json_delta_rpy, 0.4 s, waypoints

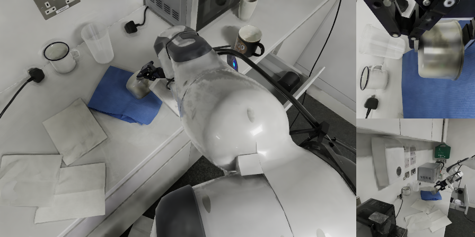R 646 -101 85, 62 48 -62, -49 -39 -78, 58. Camera 173 38 741, 40 -23 -89, -49 -87 0

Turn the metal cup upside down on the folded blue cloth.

{"arm": {"position": {"x": 5.1, "y": 14.4, "z": 4.2}, "rotation": {"roll": 2.6, "pitch": -2.5, "yaw": 1.9}, "grip": 0.22}}
